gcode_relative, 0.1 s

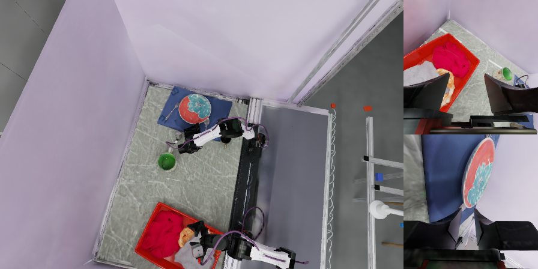R 359 -298 62, 29 -80 -53, 18 -50 85, 31. L 261 310 285, 93 20 -31, 32 -86 40, 87. Camera 238 148 1460, 6 -27 -96, -98 -20 0

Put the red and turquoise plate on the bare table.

T1 G91 G1 X2.0 Y-5.8 Z-3.3 A0.1 B-0.2 C0.0 S30.8
